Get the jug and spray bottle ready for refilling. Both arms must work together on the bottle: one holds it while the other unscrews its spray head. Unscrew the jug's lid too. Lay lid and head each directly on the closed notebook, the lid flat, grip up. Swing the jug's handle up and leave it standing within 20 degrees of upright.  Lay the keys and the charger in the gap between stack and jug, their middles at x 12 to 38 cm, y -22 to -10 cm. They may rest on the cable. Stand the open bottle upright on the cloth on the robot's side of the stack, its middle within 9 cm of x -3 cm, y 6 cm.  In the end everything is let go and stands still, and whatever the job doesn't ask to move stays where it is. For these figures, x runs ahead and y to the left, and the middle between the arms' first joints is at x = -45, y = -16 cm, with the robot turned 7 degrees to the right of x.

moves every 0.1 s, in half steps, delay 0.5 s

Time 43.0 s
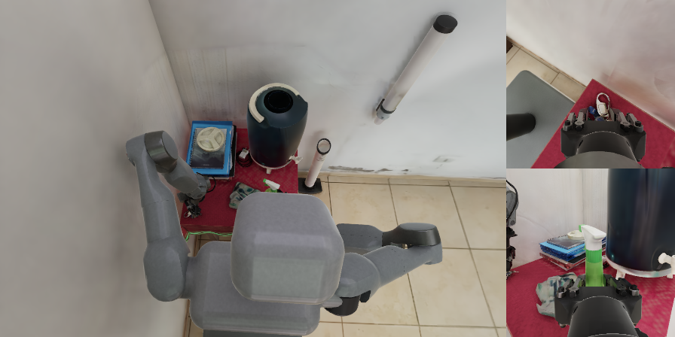C564 R520796366441531575579501562035e632715286 L422826343473595485449500586047e425667344

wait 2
L502476501
L502452501501500498490
L522436525506498492490
L539434540507498488490
L552452553509500487490
L552470553508500491490
L550478550506498492490
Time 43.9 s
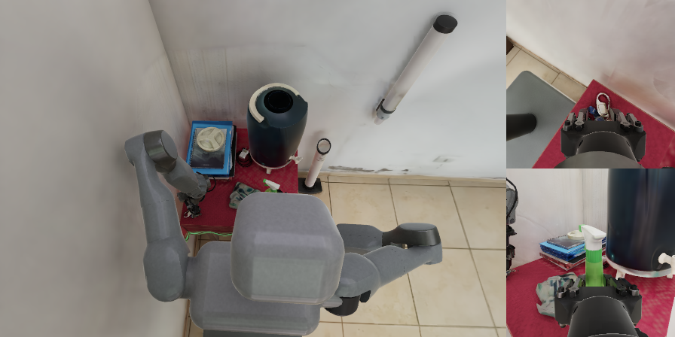C564 R520796366441531575579501561035e632715286 L423822344474595485449500586047e424663342

L534484536505500494490
L534488536507500494490
L546488541508498491490
L557484552509498489490
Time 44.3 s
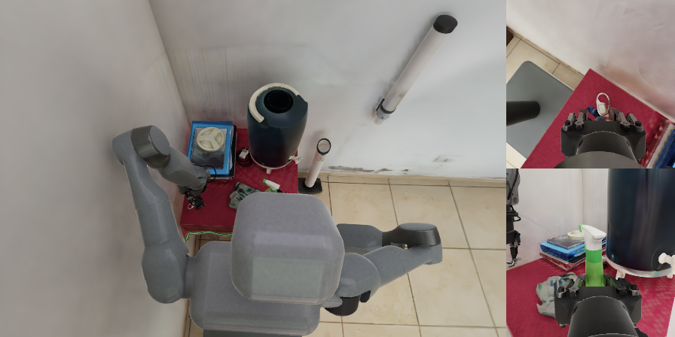C564 R520796366441531575579501561035e632715286 L432812352482598489448500585047e423654339

L535490533505500494490
L538488530505500494490
L552486534506498492490
L565484541507498489490
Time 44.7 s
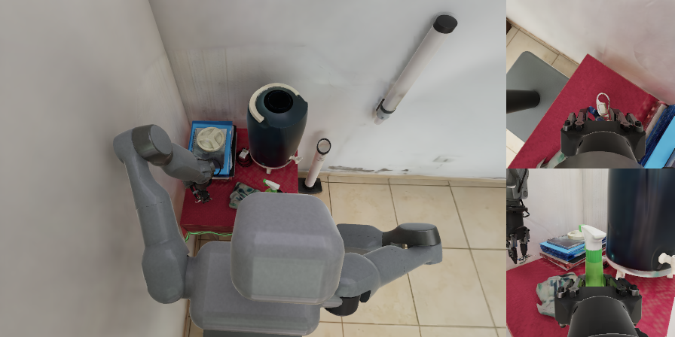C564 R520796366441531575579501561035e632715286 L440810360487599493447499585047e425653339

L540488528506498492490
L539486524504498493490
L550480529504498493490
L565474537506500492490
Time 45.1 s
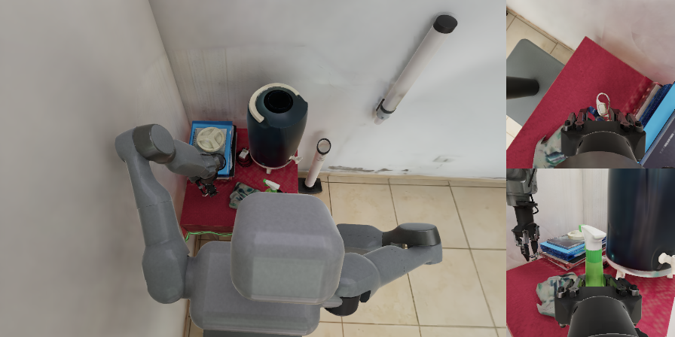C564 R520797366441531575579501562035e632715286 L450808366492600496447499584047e426652339

L541482525
L538484528503500495490
L548482536502498493490e503506503
L561480544504498493490e508510506
